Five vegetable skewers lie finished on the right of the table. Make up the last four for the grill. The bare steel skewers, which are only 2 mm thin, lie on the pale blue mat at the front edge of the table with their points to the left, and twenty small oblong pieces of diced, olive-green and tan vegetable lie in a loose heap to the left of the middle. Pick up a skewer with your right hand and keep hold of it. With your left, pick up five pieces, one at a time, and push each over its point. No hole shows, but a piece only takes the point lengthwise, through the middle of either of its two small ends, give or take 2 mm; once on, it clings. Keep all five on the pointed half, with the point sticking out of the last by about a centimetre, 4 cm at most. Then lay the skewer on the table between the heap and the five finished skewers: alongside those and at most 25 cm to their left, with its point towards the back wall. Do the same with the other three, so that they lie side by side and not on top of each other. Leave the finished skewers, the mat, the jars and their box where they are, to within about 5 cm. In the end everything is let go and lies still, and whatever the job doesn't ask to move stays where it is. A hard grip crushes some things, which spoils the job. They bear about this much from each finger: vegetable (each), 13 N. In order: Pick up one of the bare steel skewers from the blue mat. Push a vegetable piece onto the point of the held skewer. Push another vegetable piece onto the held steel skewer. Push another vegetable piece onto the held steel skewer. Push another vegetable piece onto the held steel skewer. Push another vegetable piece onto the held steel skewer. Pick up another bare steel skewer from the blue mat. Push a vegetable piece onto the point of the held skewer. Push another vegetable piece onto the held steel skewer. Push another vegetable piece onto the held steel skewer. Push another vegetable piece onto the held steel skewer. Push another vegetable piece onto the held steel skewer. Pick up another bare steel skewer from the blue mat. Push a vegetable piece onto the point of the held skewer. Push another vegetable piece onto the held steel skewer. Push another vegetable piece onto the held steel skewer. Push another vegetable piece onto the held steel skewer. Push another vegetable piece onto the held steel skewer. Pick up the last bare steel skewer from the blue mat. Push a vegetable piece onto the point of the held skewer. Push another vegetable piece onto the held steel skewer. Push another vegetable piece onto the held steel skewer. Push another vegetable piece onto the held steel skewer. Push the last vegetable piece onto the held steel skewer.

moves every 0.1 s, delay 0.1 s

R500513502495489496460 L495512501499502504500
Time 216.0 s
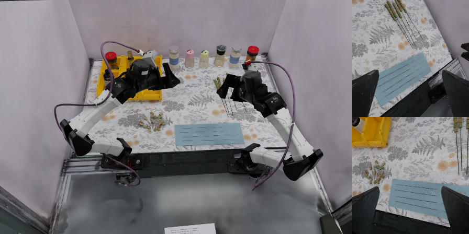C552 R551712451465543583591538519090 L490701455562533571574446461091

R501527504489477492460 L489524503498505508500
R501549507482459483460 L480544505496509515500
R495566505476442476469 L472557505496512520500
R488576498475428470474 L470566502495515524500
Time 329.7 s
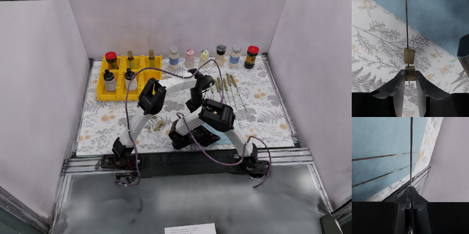C552 R549778435574543552535410525001 L520777469513597481422498437016

L515500484500504500500
L513500487
L509500491500501500514
L504500495500500500512
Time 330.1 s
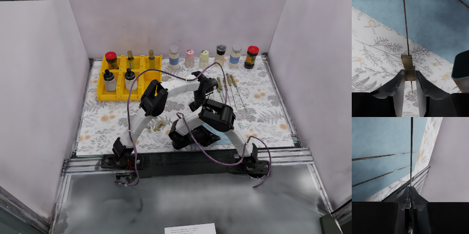C552 R549778435574543552535410525001 L524777465512597481419499441017

L501500498500499500509
hold
L498501501
L498501501
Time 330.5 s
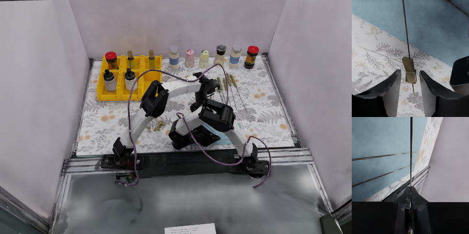C552 R549778435574543552535410525001 L526776463512597481418499442028

L496501503
L494501505500497500500
L490501510500496500500
L486501515500494501500
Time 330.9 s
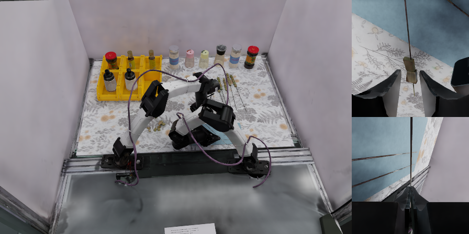C552 R549778435574543552535410525001 L526776464513597481419500441028

L475493527499492501500
L467485536499490501500
L452481534499488501500
L442480527500487500500
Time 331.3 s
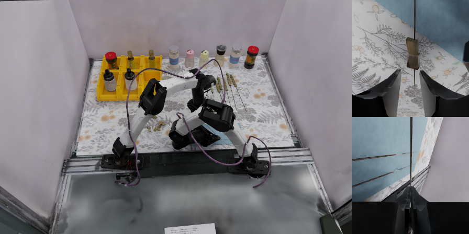C552 R549778435574543552535410525001 L521775471515597482424500435028

L430489504499488501500
L426492488500489499500
L428495481502490497500
L431499482503490496500
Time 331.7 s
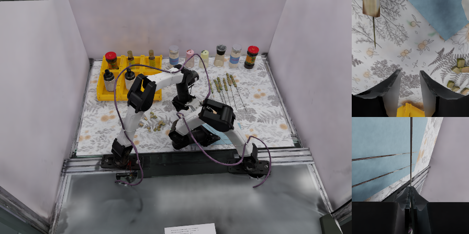C552 R549778435574543552535410525001 L499774472514597481435494425028

L433504485504489496500
L432508486503489496500
L431509484503490497500
L431509483503491497500
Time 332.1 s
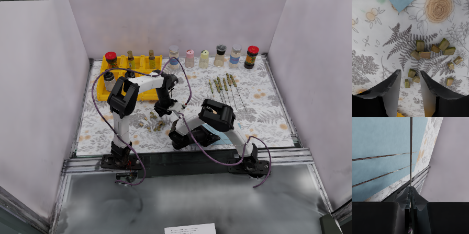C552 R549778435574543552535410525001 L477776465518597483446495416028

L435509483503492497500
L439510483502493498500
L455514487502496498500
L470519489
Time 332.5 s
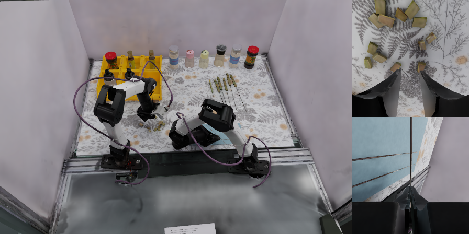C552 R549778435574543552535410525001 L459777460521597487456498410028

L486516493
L494510496500503499500
L496504498
L496503497
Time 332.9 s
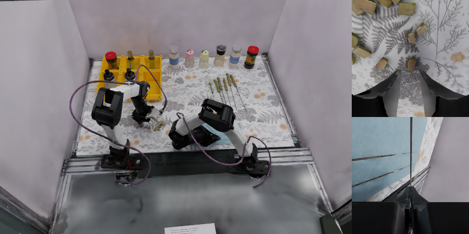C552 R549778435574543552535410525001 L452781458522597489458499409028

L495503496
L496503496
L496503495
L497503495
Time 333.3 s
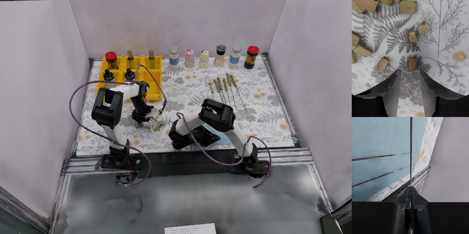C552 R549778435574543552535410525001 L452781459523597489458500409028

L498502497
hold
hold
hold
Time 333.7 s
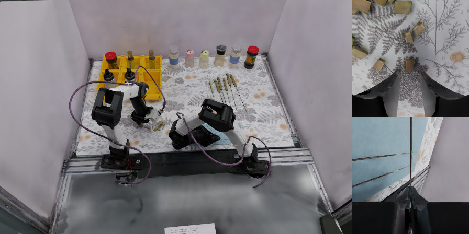C552 R549778435574543552535410525001 L451782458523597488457499410028

hold
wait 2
L500503500
L500506500
L500509500
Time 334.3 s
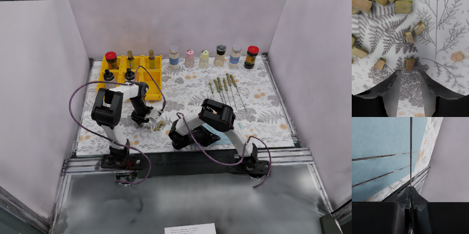C552 R549778435574543552535410525001 L451782458523597488457499410028

L500508500501500500500
L501509501
L501510501
L501509501
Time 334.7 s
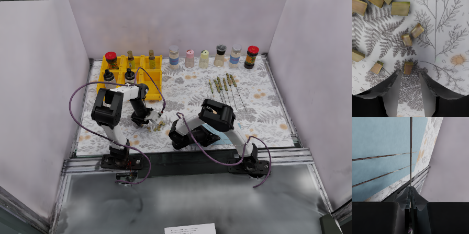C552 R549778435574543552535410525001 L451784457523597489457500410028

L500509500
L500509499
L500508499
L500506499
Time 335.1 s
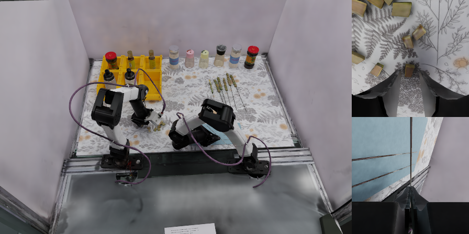C552 R549778435574543552535410525001 L451786458523597490457501410028

L500505499
L500505499
L500505498
L500505498497500501500
L500504498
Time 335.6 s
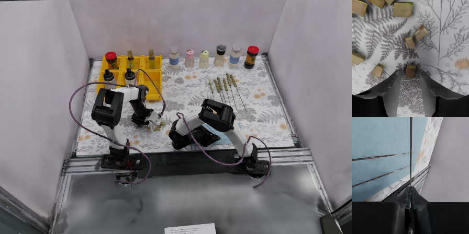C552 R549778435574543552535410525001 L451786458524597490457501410028

L500503498
hold
hold
L500500500
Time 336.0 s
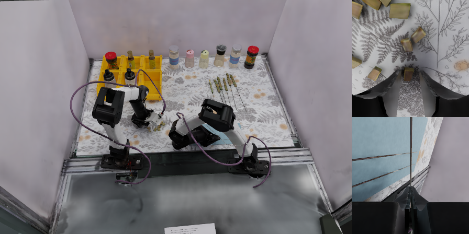C552 R549778435574543552535410525001 L451788457523597488457499410028

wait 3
L500500499500500500495
L500500499500500500495
L500500499500500500494
L500500500500500500494
L500500500500500500495
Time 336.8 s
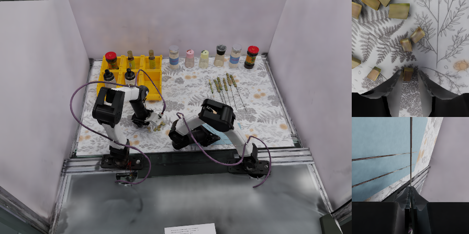C552 R549778435574543552535410525001 L451788457523597488457499410022

L500500500500500500494
L500500500500500500494
L500500500500500500494
L500500500500500500495
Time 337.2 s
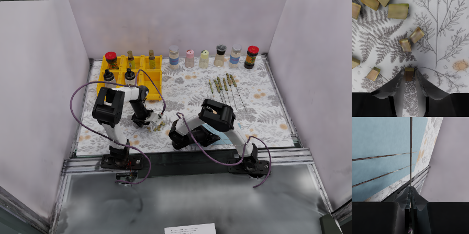C552 R549778435574543552535410525001 L451788457523597488457499410015

hold
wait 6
L503487502
L505474503
L526471512501503500500
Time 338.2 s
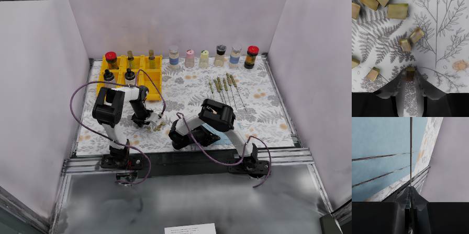C552 R549778435574543552535410525001 L451788457523597488457499410013

L546471521501506500500
L563479525501507500500
L566488524498506501500
L565491524497504501500
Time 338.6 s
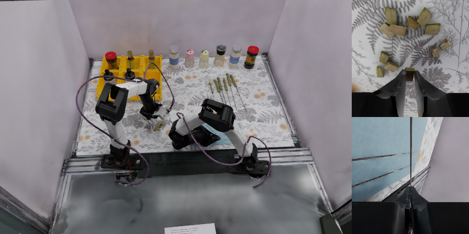C552 R549778435574543552535410525001 L465781464523597489449502414013

L566489526498504501500
L567488526499505501500
L566489524499506501500
L563489522498506502500
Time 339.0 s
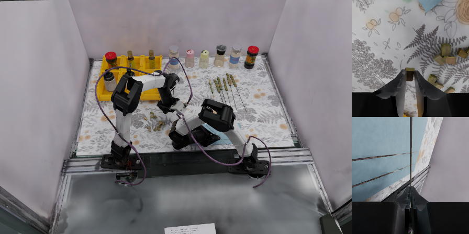C552 R549778435574543552535410525001 L484780473522597487443502418013

L560489521498505502500
L549490512498505503500
L539492502497505503500
L524493489497505504500
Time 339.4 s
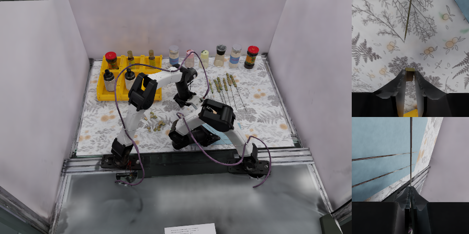C552 R549778435574543552535410525001 L505779483522597487436504423013

L517492484497504503500
L508493485498502503500
L504493491
L502493496
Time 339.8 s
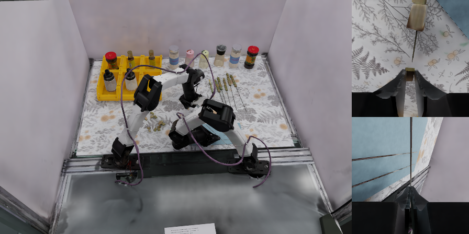C552 R549778435574543552535410525001 L512778480519597483432501427013

L502494499
L502494499
L502494500
L501495500
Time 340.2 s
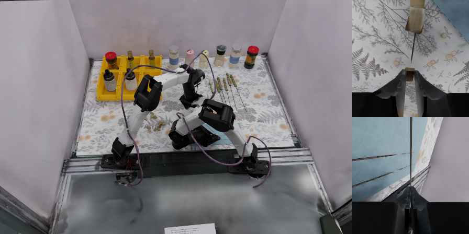C552 R549778435574543552535410525001 L513778479519597483432500427013

L500497499
L499500498
hold
hold
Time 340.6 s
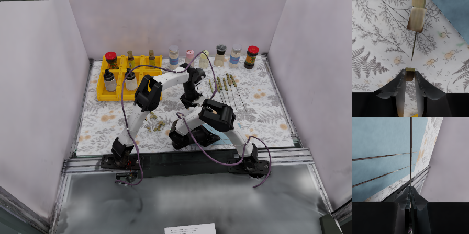C552 R549778435574543552535410525001 L513777479518597483432500426013

hold
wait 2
L502501499501501500500
L504501496500502500500
L507501492500504500500
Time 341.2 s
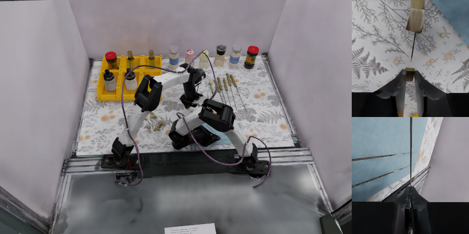C552 R549778435574543552535410525001 L513777479518597483432499426013

L510501489500504500500
L512500486500505500500
L514500484500506500500
L513500484500506500500
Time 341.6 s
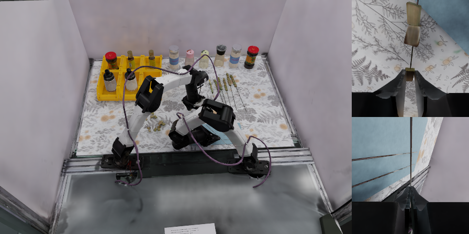C552 R549778435574543552535410525001 L516777475517597482429499429013

L513500484500506499500
L509499489500504499500
L506499492500503499500
L503499496
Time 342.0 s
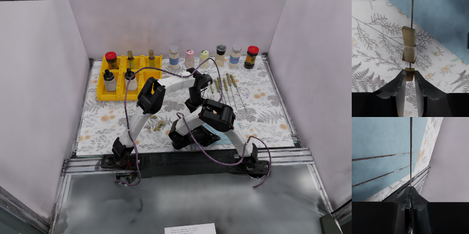C552 R549778435574543552535410525001 L519777471515597482426499433013

L502499499
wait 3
L504499496500502499500
L507499492500503499500
L510499487500504499500
L512499484500505499500
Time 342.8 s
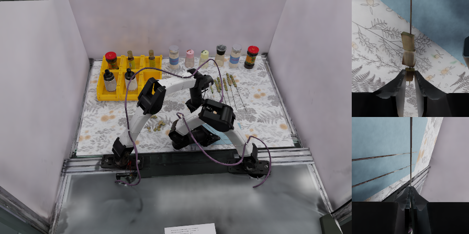C552 R549778435574543552535410525001 L520777470515597481425499434013

L512499484499504499500
L512499484499504499500
L511499485
L510499486
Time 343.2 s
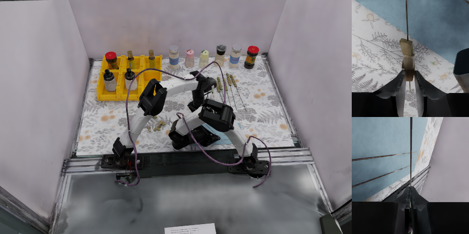C552 R549778435574543552535410525001 L523777466514597481422499437013

L508499490499500499511
L506499493499500499511
L504499495499499499509
L503499497
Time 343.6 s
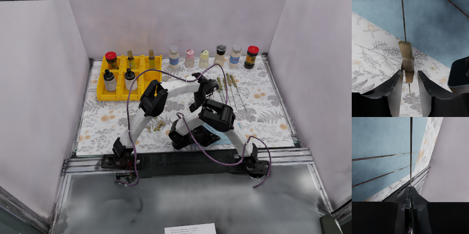C552 R549778435574543552535410525001 L524777463513597481421499439022

L502499499
L502499499
L500499501
L498499504499498499500
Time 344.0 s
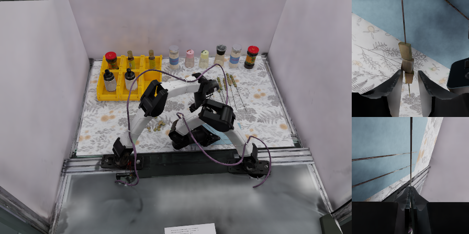C552 R549778435574543552535410525001 L525777463513597481421499439023

L494499509499496499500
L491499514499495499500
L481491526500492499500
L473482537500490499500
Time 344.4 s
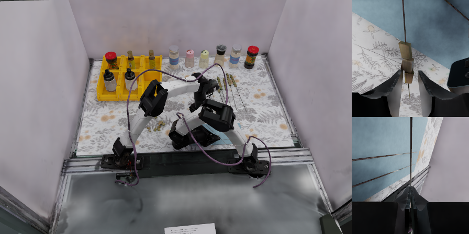C552 R549778435574543552535410525001 L524777464514597480422498437023

L462478540500478499500
L456475538500467499500
L451483522500451499500
L449488509500439499500
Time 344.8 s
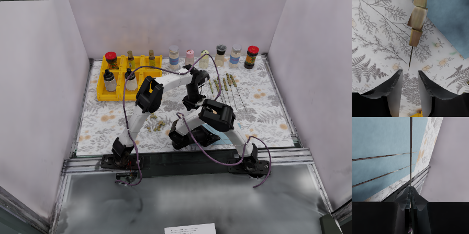C552 R549778435574543552535410525001 L516775475517597483434498425023

L451492502502430498500
L456493507505425497500
L455497512506422498500
L453500515506420498500
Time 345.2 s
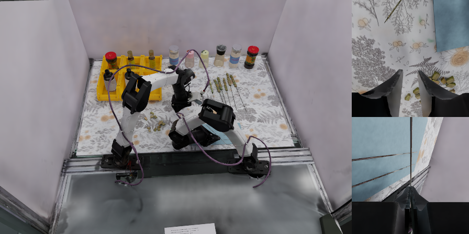C552 R549778435574543552535410525001 L497774472522597492495493400023

L451501515507420499500
L449501514507420499500
L448501512508420500500
L446501511508419500500
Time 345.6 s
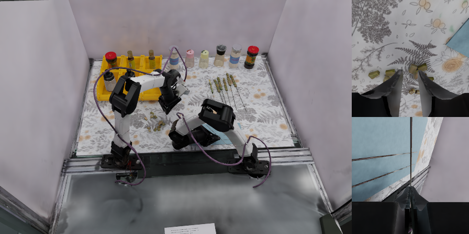C552 R549778435574543552535410525001 L482776472518598509563495423023

L444502509508419501500
L442503508507420501500
L444503507507424502500
L447504505507429502500
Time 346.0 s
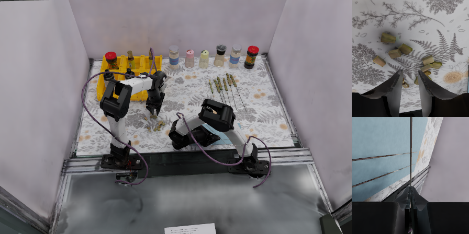C552 R549778435574543552535410525001 L466778471505598519599497486023

L459508504507445503500
L469513504506459503500
L480510506506475503500
L486506508506485503500
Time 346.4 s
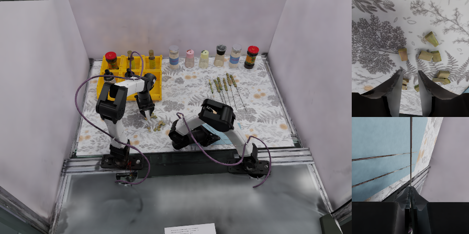C552 R549778435574543552535410525001 L456780469494598519593499536023

L488501509506491503500
L488500507505494504500
L488501506504496504500
L488501505504497504500
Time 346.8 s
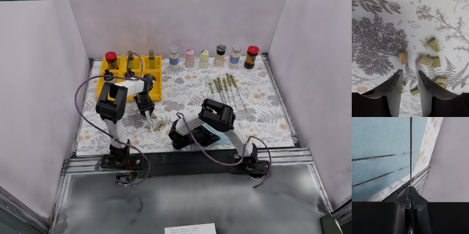C552 R549778435574543552535410525001 L456781470493598520590498543023

L489500505504497504500
L493499503503498503500
L497497503
L499498502
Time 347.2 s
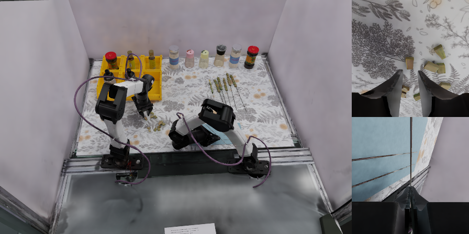C552 R549778435574543552535410525001 L453782471489597522589499546023

hold
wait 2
L501503501
L501505502501500499500
L502508504
